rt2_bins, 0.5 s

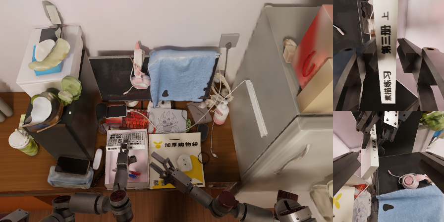R 372 20 212, 65 76 1, 13 -12 99, 81. L 460 137 152, 81 2 -59, -59 -2 -81, 26. Camera -24 -15 1322, 49 -3 -87, -4 -100 1

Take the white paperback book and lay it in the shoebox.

0 128 128 128 128 128 128 0 131 128 106 128 133 128 255
